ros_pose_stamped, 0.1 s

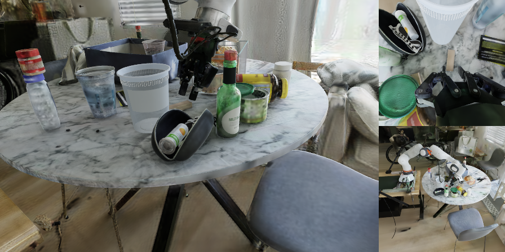R 585 -260 37, -41 14 -90, 26 97 4, 42. Camera 98 -650 262, 69 56 -46, 60 -80 -6
pose: {position: {x: 0.5855, y: -0.2595, z: 0.0372}, orientation: {x: -0.123, y: -0.967, z: -0.046, w: 0.218}}
gripper: {position: 0.0417}

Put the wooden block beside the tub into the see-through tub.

pose: {position: {x: 0.5857, y: -0.2626, z: 0.0175}, orientation: {x: -0.146, y: -0.963, z: -0.033, w: 0.225}}
gripper: {position: 0.0416}
